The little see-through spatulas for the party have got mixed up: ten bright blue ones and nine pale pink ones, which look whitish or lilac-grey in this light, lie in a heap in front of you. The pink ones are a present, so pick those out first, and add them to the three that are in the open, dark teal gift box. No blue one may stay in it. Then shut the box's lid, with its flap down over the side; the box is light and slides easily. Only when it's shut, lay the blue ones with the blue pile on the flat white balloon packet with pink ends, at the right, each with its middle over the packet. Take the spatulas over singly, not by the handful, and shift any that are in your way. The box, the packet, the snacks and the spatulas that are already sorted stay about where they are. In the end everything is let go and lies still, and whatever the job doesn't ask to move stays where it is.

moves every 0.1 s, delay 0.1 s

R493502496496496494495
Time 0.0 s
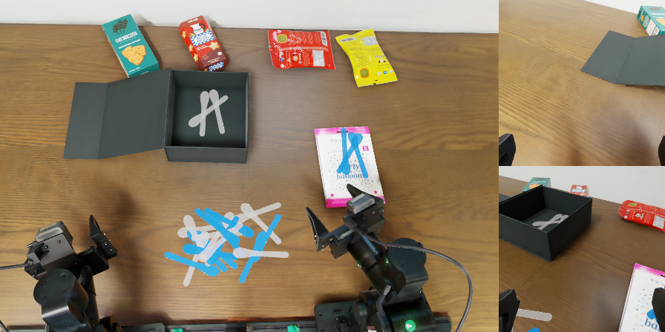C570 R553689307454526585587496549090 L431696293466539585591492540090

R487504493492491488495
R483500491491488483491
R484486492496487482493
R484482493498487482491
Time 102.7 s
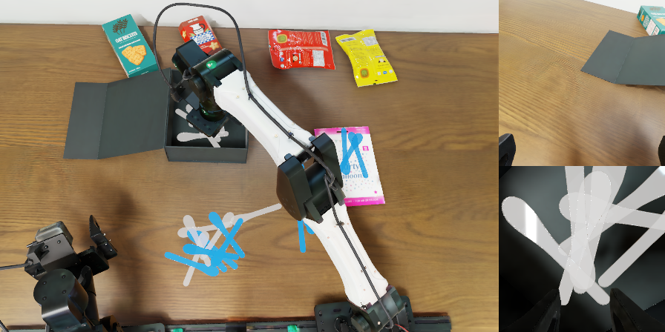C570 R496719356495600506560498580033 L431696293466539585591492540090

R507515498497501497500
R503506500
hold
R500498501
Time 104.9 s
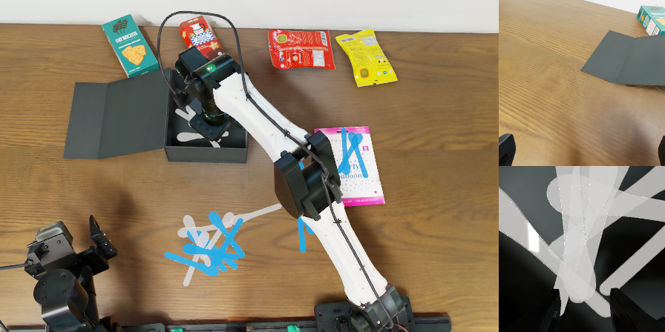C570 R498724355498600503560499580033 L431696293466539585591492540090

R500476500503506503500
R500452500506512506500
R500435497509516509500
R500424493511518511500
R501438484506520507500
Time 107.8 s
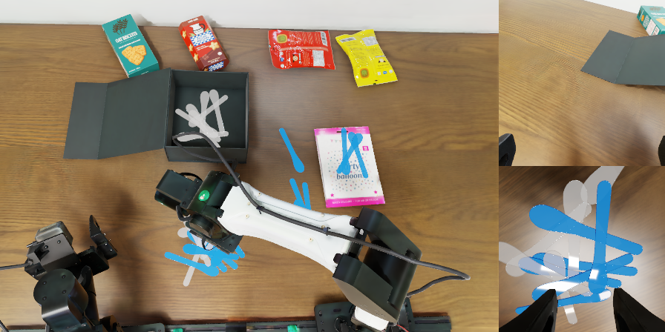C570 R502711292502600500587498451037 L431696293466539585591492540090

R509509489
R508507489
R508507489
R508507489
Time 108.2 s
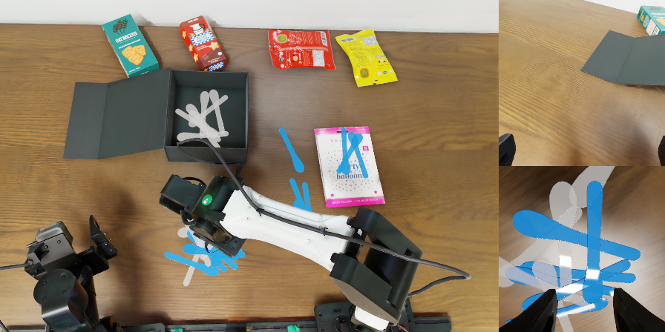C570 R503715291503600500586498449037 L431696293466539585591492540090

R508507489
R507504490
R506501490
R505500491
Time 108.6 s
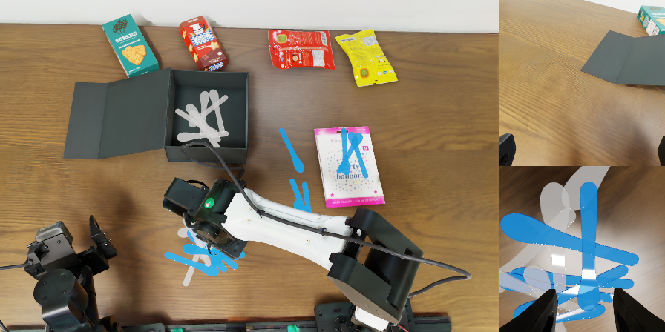C570 R504717291503600499586497449037 L431696293466539585591492540090

R504500491
R504500491
R504500491
R503499493
R502499495
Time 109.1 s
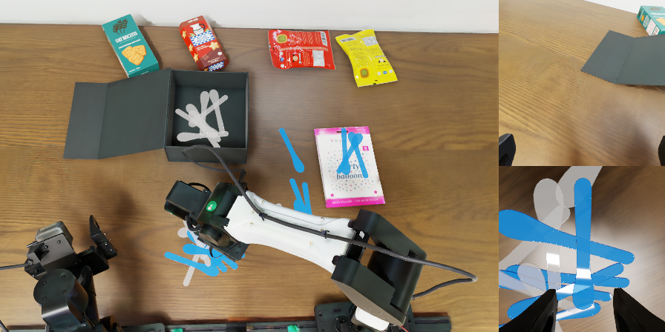C570 R505717290502600499586498449037 L431696293466539585591492540090

R501500497
hold
hold
hold
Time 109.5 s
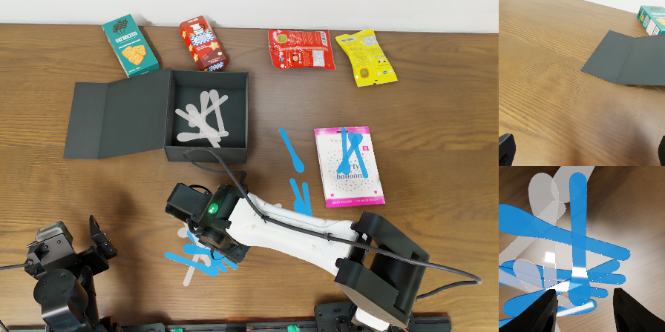C570 R505717289502600499586498450037 L431696293466539585591492540090

hold
R501512503
R502523507
R505529505
R507533502499499497500
R508531501498500495500
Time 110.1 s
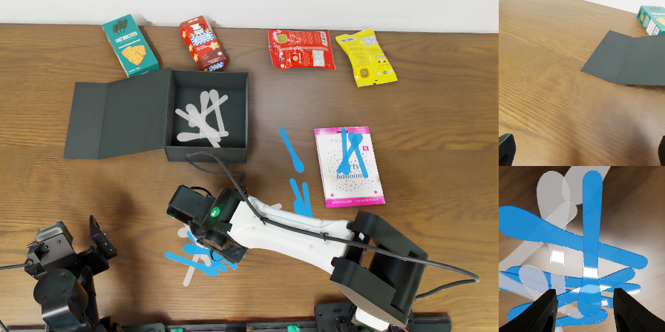C570 R503721290498600501587503450037 L431696293466539585591492540090

R509525501498500495500
R507517502498500496500
R506513502498500496500
R506512503498500496500
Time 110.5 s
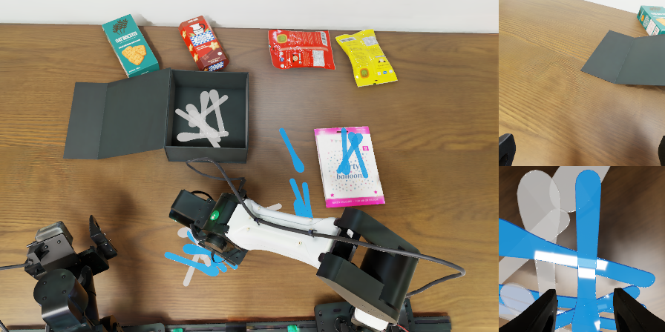C570 R504726289499600501587501450037 L431696293466539585591492540090

R506511503498500496500
R505510503499500497500
R505510503499500497500
R504508503499500498463
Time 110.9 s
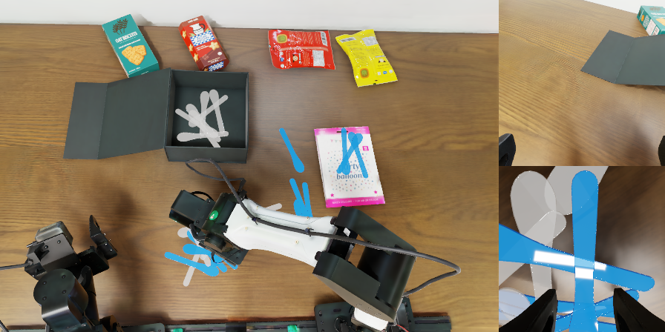C570 R505727289500600500587500450037 L431696293466539585591492540090

R504507503499500498463
R508507500499500496487
R505504500500500497488
R504493500500500497488
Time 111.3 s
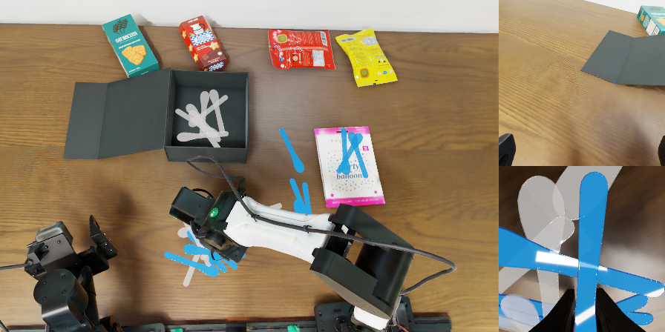C570 R504728290498600499587501450013 L431696293466539585591492540090

R502482501500500497490
R498469503
R488455509504500504490
R485447510505500506490
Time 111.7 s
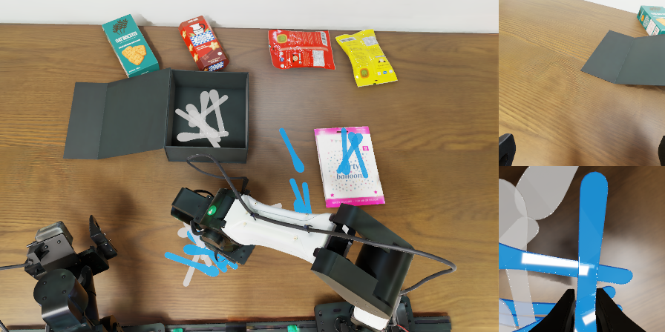C570 R508725288507600495586491450013 L431696293466539585591492540090

R485442510506500507490
R484454511506500509490
R486469510506500508490
R490479507505500506490
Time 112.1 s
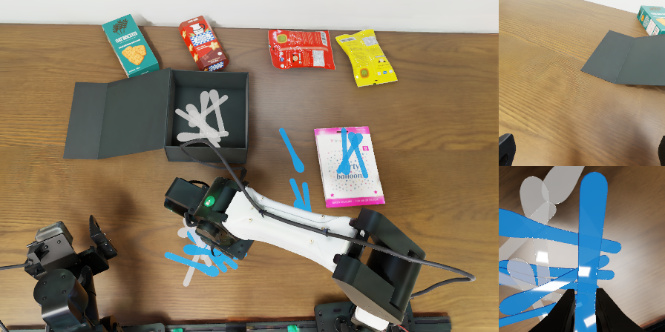C570 R507714289506600495586492450013 L431696293466539585591492540090

R491481506505500505490
R491481507505500506490
R491482507505500506490
R492484506504500505490
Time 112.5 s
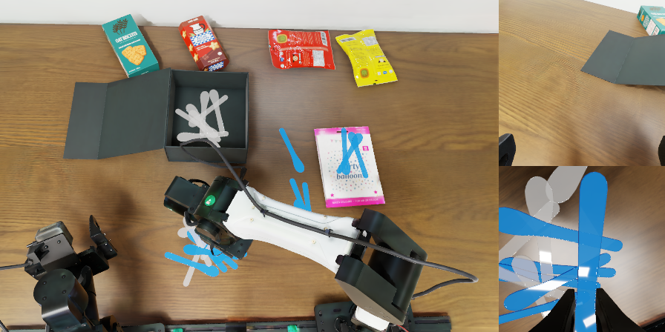C570 R506713289505600496586494450013 L431696293466539585591492540090

R495489504503500503490
R498496502
hold
hold
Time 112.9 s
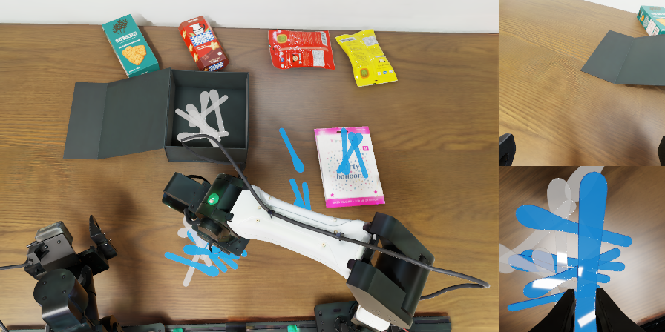C570 R504710290501600499587498450013 L431696293466539585591492540090

hold
hold
R508502510500498500490
R515503521500496500490
R522505531500494500490
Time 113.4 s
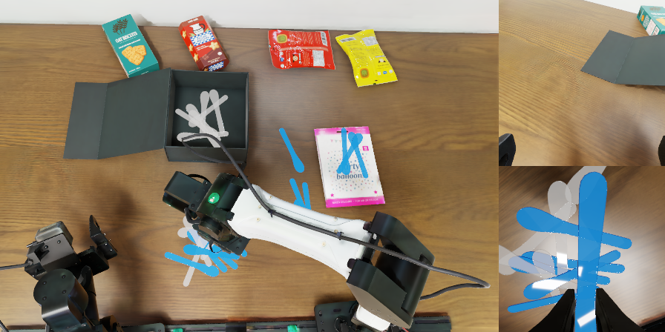C570 R505709292501600499587498450013 L431696293466539585591492540090

R525508532500492500490
R526510530500491499490
R528511528499490498490
R529513527498490498490
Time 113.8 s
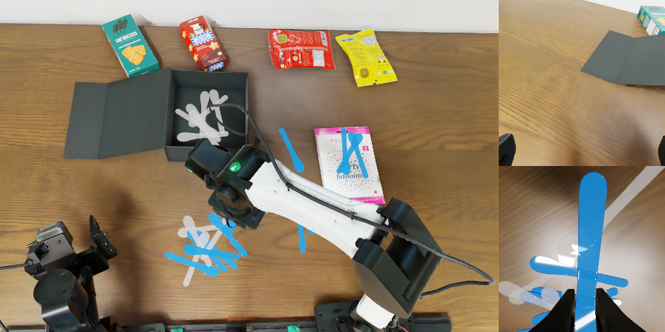C570 R512709304500600500588500453013 L431696293466539585591492540090

R528515528498489498490
R527516527498489498490
R527518527497489497490
R526521528497489497490
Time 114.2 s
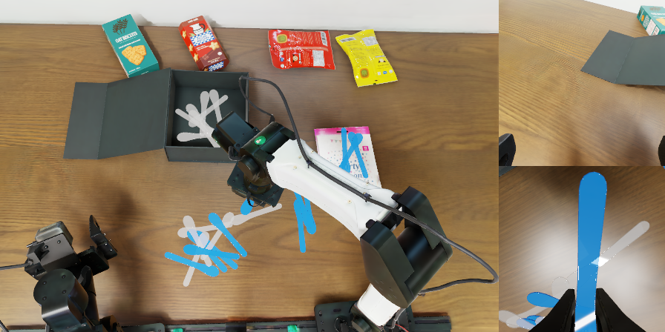C570 R520710315499600501591502458013 L431696293466539585591492540090

R524521530497489497490
R514516521498491498490
R510518519498491499490
R509521516498492500490
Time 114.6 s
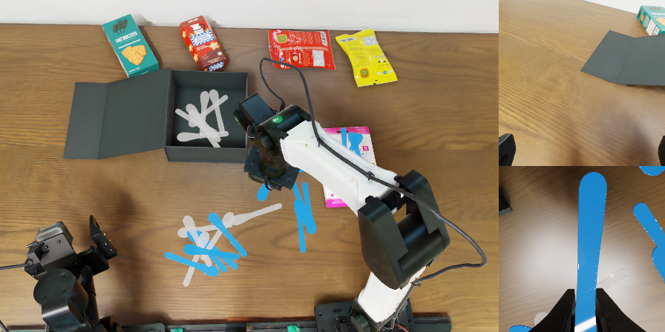C570 R527713323501600500594499465013 L431696293466539585591492540090

R511524517498493499490
R508520510497495499490
R504521505497496499490
R502521503498497500490
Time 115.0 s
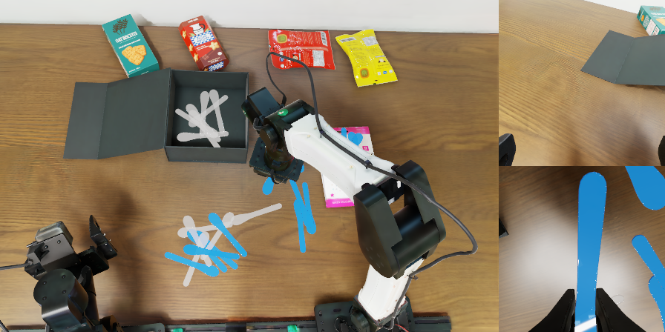C570 R530717327501600500595500469013 L431696293466539585591492540090

R503523502497497499490
R505524498496498498490
R506526496495498498490
R507526495495498498490
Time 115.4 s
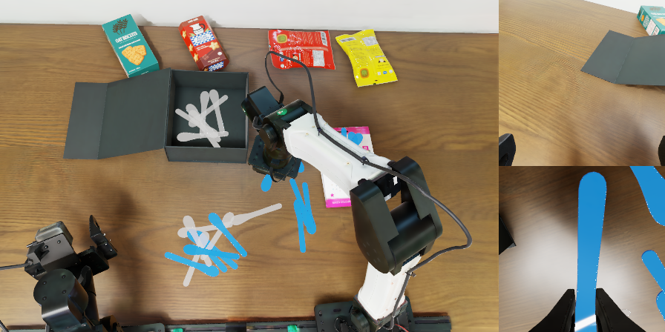C570 R529718330499600503596502472013 L431696293466539585591492540090

R508525493495499498490
R508525491494499497490
R508525490494499497490
R508524490494499497516
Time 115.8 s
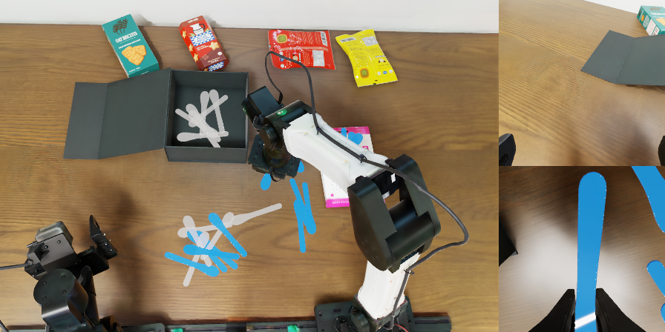C570 R529720331499600504596502473013 L431696293466539585591492540090

R508522490494500497516
R508521489494500497512
R508521490494500497500
R508520490494500497500
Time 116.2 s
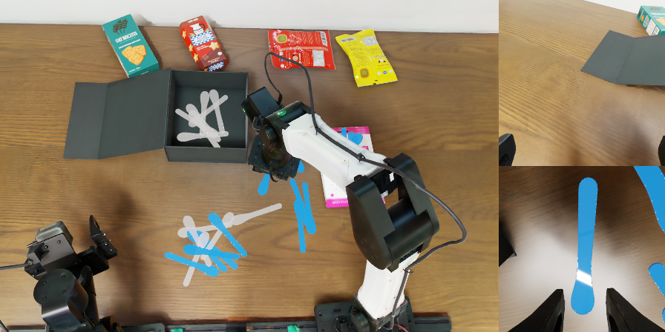C570 R529721331499600504596502473028 L431696293466539585591492540090

R508520490494500497500
R507516491495500498500
R504509495
R501503498
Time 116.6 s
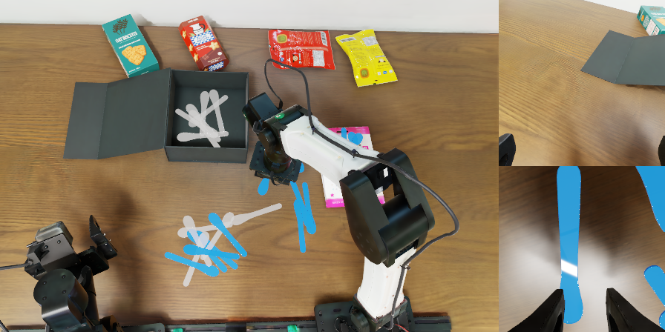C570 R531725329501600499596498472028 L431696293466539585591492540090

hold
hold
R498477498499493501500
R498454498499486501500
R489444498502481502500
